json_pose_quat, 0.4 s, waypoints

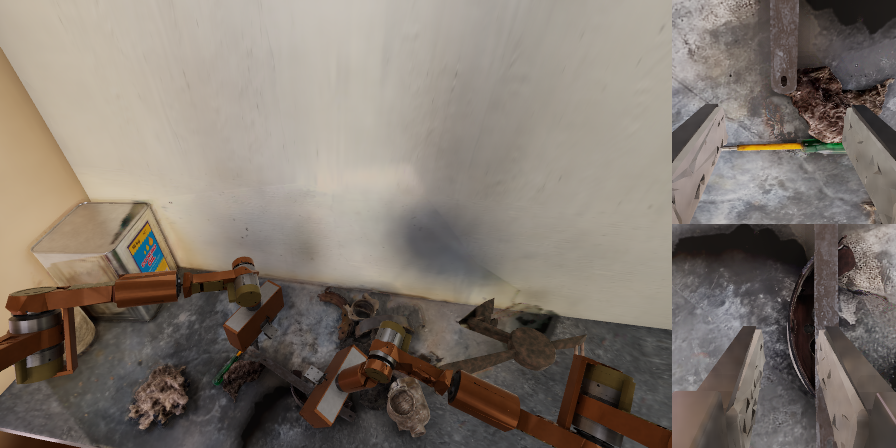R 408 56 180, 25 44 -87, 87 -49 0, 17. L 539 206 183, 1 0 -100, -87 50 -1, 41. Base. Camera 75 1 963, 77 1 -63, 2 -100 0
{"right": {"position": [0.408, 0.056, 0.180], "rotation": [0.131, -0.834, -0.487, -0.223], "gripper": 0.017}, "left": {"position": [0.539, 0.206, 0.183], "rotation": [0.008, -0.499, 0.866, -0.002], "gripper": 0.041}, "base": [0.000, 0.000, 0.000]}

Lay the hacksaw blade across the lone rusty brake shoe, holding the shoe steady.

{"done": true}
